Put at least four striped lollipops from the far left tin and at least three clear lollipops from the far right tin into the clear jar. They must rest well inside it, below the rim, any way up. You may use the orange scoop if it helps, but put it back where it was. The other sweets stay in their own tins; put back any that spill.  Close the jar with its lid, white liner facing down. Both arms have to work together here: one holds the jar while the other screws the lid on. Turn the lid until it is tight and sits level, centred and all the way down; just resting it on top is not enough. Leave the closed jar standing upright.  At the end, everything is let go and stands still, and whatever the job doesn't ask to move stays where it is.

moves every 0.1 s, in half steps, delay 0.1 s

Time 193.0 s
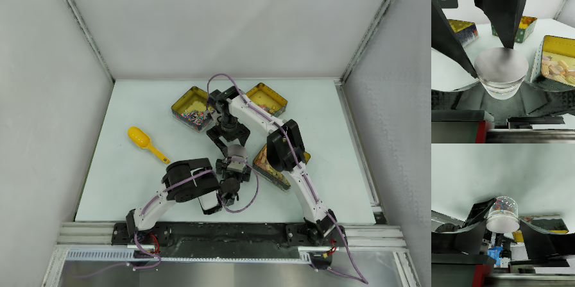C560 R512720373499600490576507564083 L516732370522508597597502477083

R498520498510474485490
R500518502507484489490
R500518500503490494490
R502518500501494496490
R502516498500496496490
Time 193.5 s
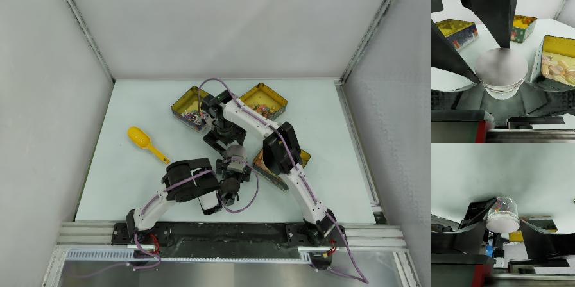C560 R512721373504600494570501572083 L516732370522508597597502477083

R502516498500496496490
R502516498
R504516498
R504516500
R504516500
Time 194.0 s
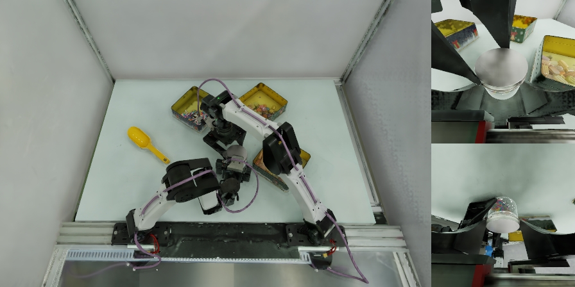C560 R512721373505600495569500573083 L516732370522508597597502477083

R502514500
R502514498
R504514501498516498490
R506514503498534498490
R509514505498548498490
R509514505498562498490
R509514505496570499490
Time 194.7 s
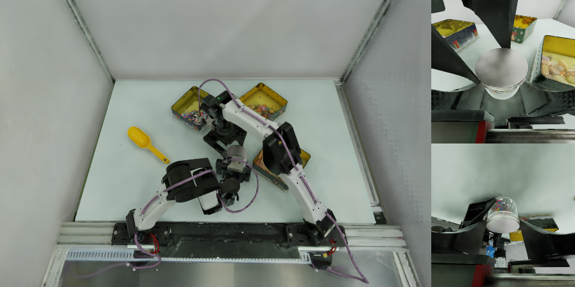C560 R512721373505600495575499566083 L516732370523508597597502477083

R511516505496576500490
R510516503496576500490
R510516503498576498490
R510516503496576499490
R510516501496576499490
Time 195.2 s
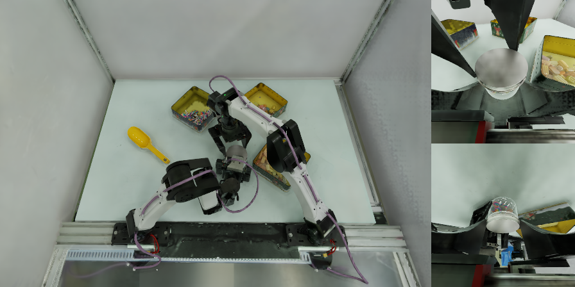C560 R514721374503600494593499536083 L516732370523508597597502477083

R512516499496578499490
R512516499496578499490
R512518499496578499490
R512518497494576497490
R509512495496572499490
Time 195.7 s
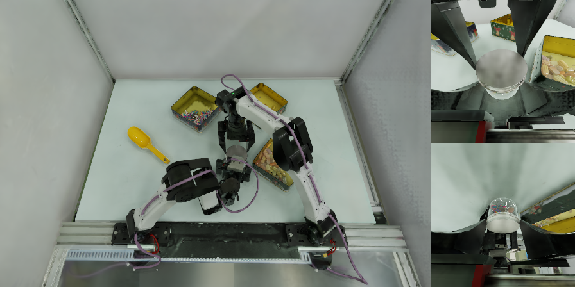C560 R516722375500600493600500498083 L516732370523508597597502477083

R511508495496570497490
R511508495496574497490
R511508495496574497490
R511508493496574499490
R511508491496574499490
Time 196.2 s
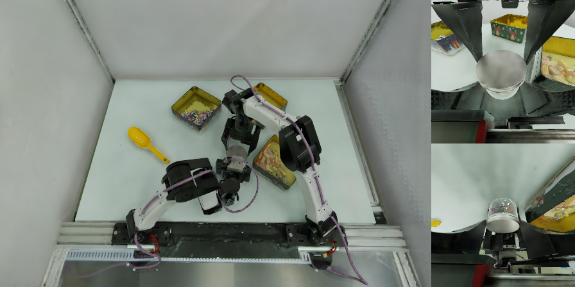C560 R518722374498600494594500467083 L516732370523508597597502477083

R511508491496574499490
R509506491494574497490
R509506491494574497490
R509504491494572499490
R509504489494574499490
